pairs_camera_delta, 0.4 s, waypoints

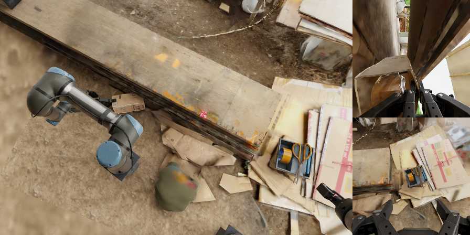R 550 264 784, 27 -11 96, 82 55 -17, 88. L -419 -113 1533, 98 -17 -8, -12 -29 -95, 10. Camera 1545, 0 -31 -95

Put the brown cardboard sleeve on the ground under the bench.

L: position x=+51 y=-81 z=+38 rotation rx=-0.4 ry=-4.7 rz=-12.2 grip=-1
